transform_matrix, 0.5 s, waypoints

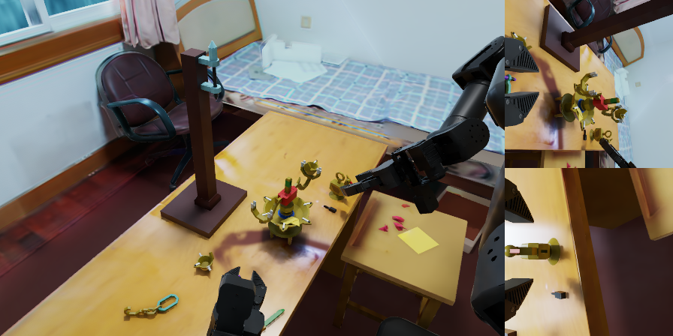R 358 -250 66, 68 -18 -71, 25 97 0, 70. L 397 241 163, 44 -82 -37, -90 -39 -19, 25. Camera 149 592 760, 43 -66 -61, -84 -55 0
right matrix: -0.686 0.250 0.683 0.358 0.177 0.968 -0.177 -0.250 -0.706 -0.001 -0.708 0.066; gripper: 0.070
left matrix: -0.013 -0.900 0.436 0.397 -0.422 -0.391 -0.818 0.241 0.907 -0.194 -0.375 0.163; gripper: 0.025

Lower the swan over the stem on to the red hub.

right matrix: -0.688 0.250 0.682 0.392 0.178 0.968 -0.176 -0.259 -0.704 0.000 -0.710 0.031; gripper: 0.039
left matrix: -0.013 -0.900 0.436 0.397 -0.422 -0.390 -0.818 0.241 0.906 -0.195 -0.375 0.163; gripper: 0.026
